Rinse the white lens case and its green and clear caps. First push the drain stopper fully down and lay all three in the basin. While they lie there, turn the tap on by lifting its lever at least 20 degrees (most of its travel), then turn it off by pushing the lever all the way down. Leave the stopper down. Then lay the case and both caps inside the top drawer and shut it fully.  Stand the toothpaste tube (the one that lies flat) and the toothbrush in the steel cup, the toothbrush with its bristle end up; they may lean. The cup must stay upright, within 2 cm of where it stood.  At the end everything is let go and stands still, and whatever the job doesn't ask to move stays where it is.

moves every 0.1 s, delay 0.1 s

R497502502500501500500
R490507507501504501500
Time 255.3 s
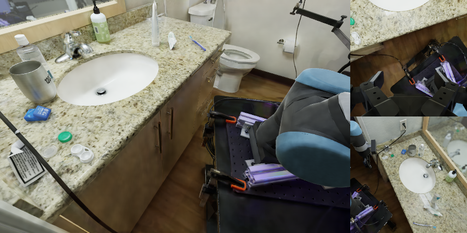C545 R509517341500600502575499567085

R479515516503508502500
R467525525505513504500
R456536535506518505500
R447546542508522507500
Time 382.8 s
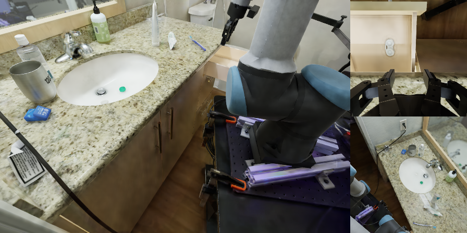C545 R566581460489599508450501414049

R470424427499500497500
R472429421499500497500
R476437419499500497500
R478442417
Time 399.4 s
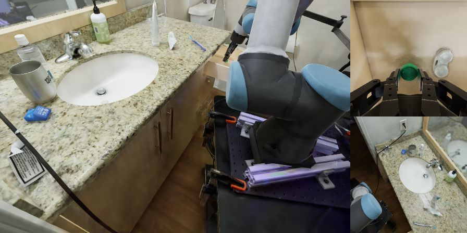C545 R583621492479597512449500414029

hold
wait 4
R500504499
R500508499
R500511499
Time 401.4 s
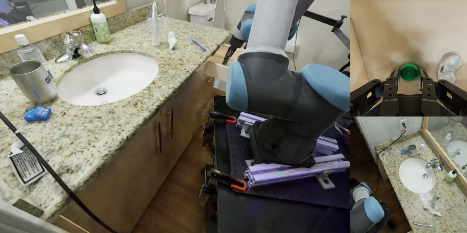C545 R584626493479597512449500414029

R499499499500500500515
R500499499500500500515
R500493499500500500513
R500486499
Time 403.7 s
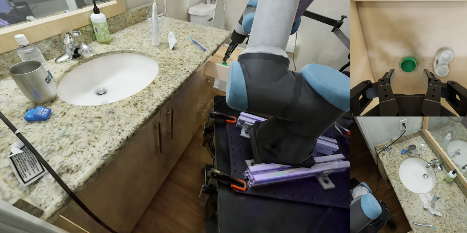C545 R584619492479597513449500414049

R481410466498500501500
R475391451
R471379436497500501500
R475405445
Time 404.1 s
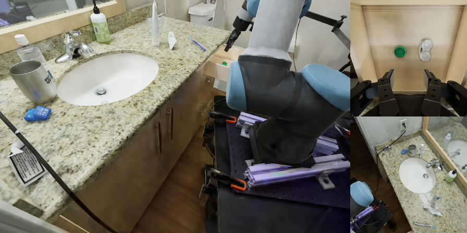C545 R580599486479597512449499414049

R473404434
R470405423
R467403409498500500500
R473426425
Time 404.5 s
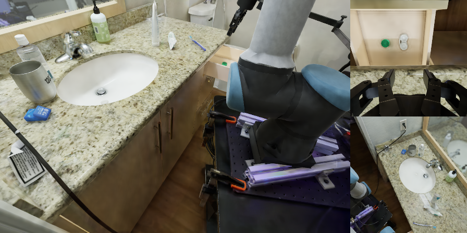C545 R574574471479597510449498414049

R473431420498500500500
R474440419
R474446418497500501500
R477455424
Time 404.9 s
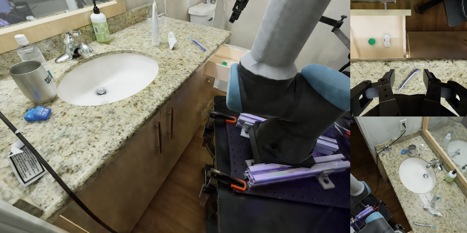C545 R567555451478597509449497414049

R482467439
R487480459
R492490475
R495496487
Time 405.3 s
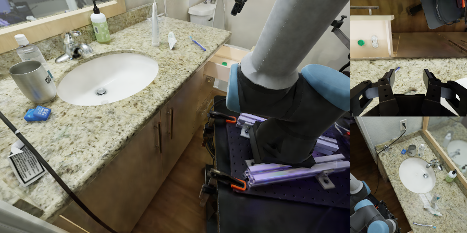C545 R563545436478597508450495414049

R497500493
R498501496
R498502498
R499502498
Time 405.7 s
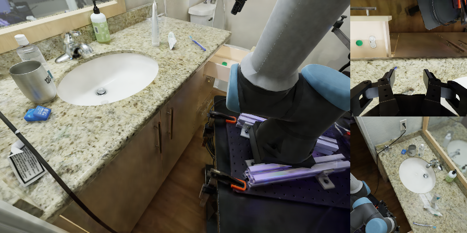C545 R562544434478597507450495414049

R499502499
hold
hold
hold
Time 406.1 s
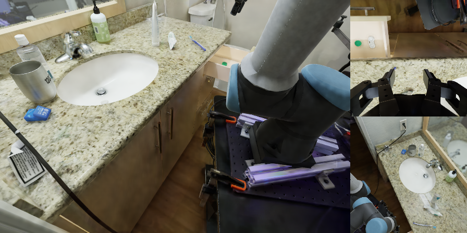C545 R562545434478597507449495414049

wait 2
R497501503
R487504508
R471509516498500500500
R451517525497500500500
R427525532496500499500
R401536535495499499500
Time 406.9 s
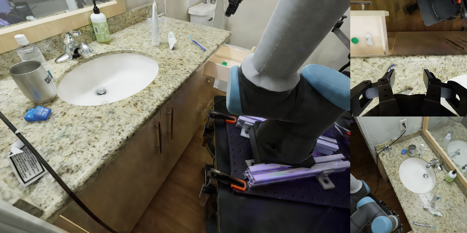C545 R556547437477597505450493414049

R376547532495499499500
R397540523496499499500
R379549513496500499500
R361560500495500498500
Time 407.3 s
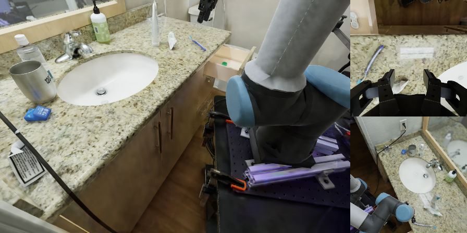C545 R531557444478598501450490414049

R386550497496500498500
R366563482496500498500
R401548483497500499500
R381561466497500498500
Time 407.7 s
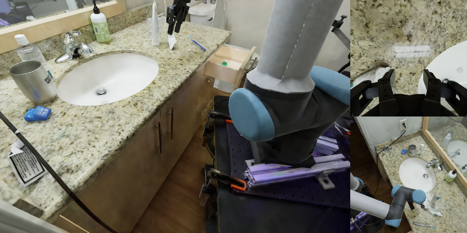C545 R501570443479598497450487414049

R410547471
R390562453497500498500
R416548462
R400562443498500498500
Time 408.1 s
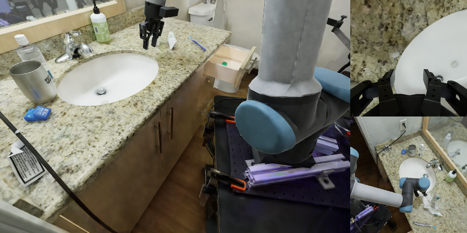C545 R476583435481598494450485415049

R424547454
R413559437498500498500
R409566424
R428554437
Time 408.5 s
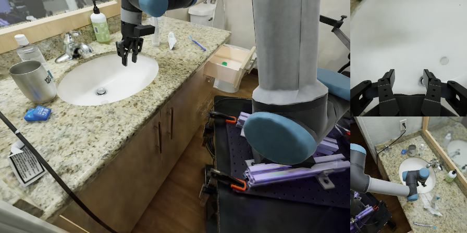C545 R455597422482598492449484415049

R430556431498500499500
R441550436
R453541446
R468529462
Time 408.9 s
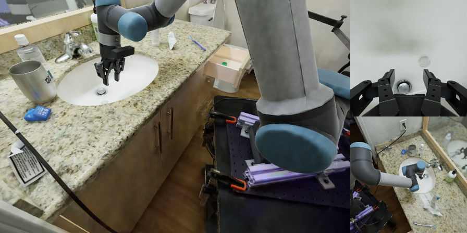C545 R438610405483598491449483415049

R480517477
R489509489
R494504496
R497502499
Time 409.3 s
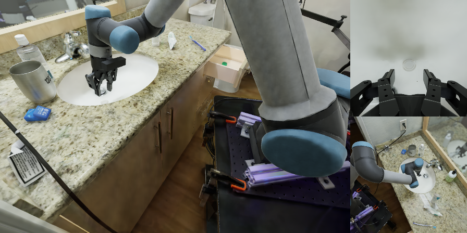C545 R432616398484598490449483416049

R498501501
R498500502
R499500502
hold
